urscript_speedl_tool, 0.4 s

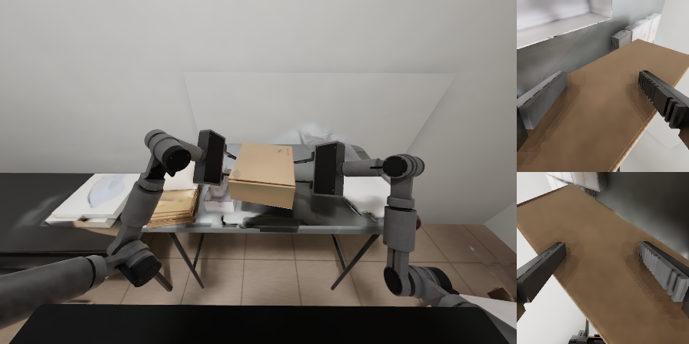R 142 417 498, -54 57 62, -8 70 -71, 63. L -92 414 521, 43 70 58, 8 -67 74, 63. Base. Head 0 40. Camera 590, 0 64 76, 100 0 0

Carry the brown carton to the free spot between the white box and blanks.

speedl(in_tool([0.053, 0.023, -0.022, 0.01, 0.01, 0.04]), a=5) # right
rq_move(84) # right
speedl(in_tool([-0.045, -0.014, 0.038, 0.02, -0.01, 0.03]), a=5) # left
rq_move(83) # left
set_base([0.000, 0.000, 0.000])
set_head([0.00, 0.00])
